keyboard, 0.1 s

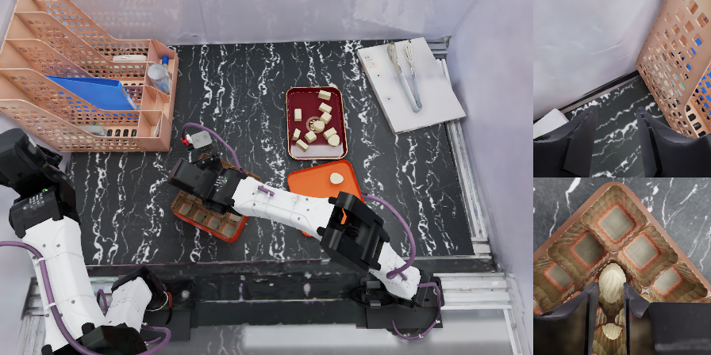R -143 824 282, -24 77 59, 93 0 38, 23. L -498 649 262, -78 42 46, 45 -13 88, 40. Camera 894, 0 94 34, 100 1 0

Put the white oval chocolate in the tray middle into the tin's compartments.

R> x11
